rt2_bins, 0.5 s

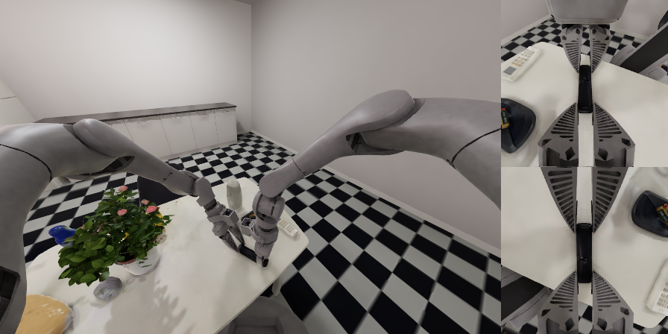R 343 -26 23, 0 0 -100, 88 -48 0, 33. L 398 75 20, -26 -47 -84, -88 48 0, 34. Base. Camera 48 24 678, 84 0 -54, 0 -100 0

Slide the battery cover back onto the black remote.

0 130 132 127 128 128 128 194 128 128 128 128 128 128 204 128 128 128
